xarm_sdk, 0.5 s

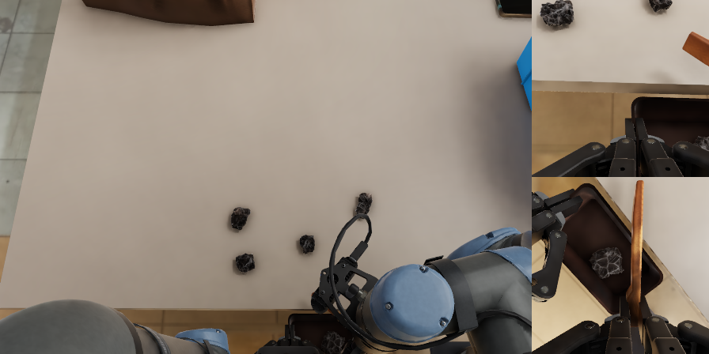R 86 -150 37, 0 0 -100, 77 -64 0, 9. L 94 -38 -21, 71 -5 -71, 0 -100 7, 3. Camera 1 -1 854, 40 1 -92, 0 -100 0
right.set_servo_cartesian([86.0, -149.6, 36.9, -179.8, -0.1, 50.6])
right.set_gripper_position(91)
left.set_servo_cartesian([93.6, -37.5, -21.1, 174.7, -44.7, 3.8])
left.set_gripper_position(30)

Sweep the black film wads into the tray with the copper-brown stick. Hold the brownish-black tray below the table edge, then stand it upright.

right.set_servo_cartesian([219.6, -128.8, 47.6, -180.0, 0.0, 77.7])
right.set_gripper_position(0)
left.set_servo_cartesian([91.0, 0.6, -20.4, 174.7, -44.7, 3.9])
left.set_gripper_position(2)
